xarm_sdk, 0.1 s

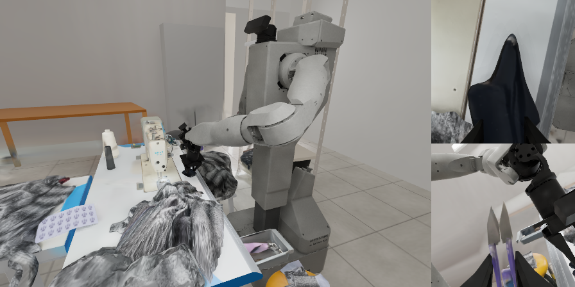R 413 -99 158, -11 97 21, 84 21 -50, 20. L 484 18 46, 7 -34 -94, -98 -20 0, 35. Camera 684 955 537, -32 -88 -34, -94 34 0
right.set_servo_cartesian([412.9, -99.4, 157.7, -66.8, -57.3, -13.1])
right.set_gripper_position(193)
left.set_servo_cartesian([484.0, 18.0, 46.3, 179.9, -20.0, -78.5])
left.set_gripper_position(330)

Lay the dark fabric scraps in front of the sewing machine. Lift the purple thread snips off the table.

right.set_servo_cartesian([411.4, -97.1, 161.4, -64.0, -56.2, -15.5])
right.set_gripper_position(2)
left.set_servo_cartesian([483.8, 10.5, 41.9, 180.1, -20.2, -79.0])
left.set_gripper_position(0)
